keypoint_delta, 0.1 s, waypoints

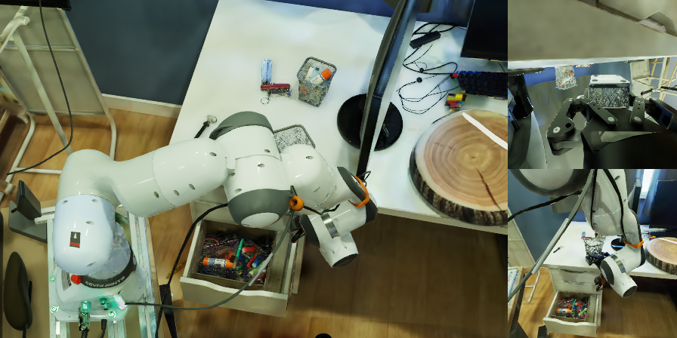R 100 1409 983, -35 7 93, -94 -7 -34, 79. Camera 1476, 0 83 56, 100 0 0

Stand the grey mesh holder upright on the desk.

R508517502466497487539508515
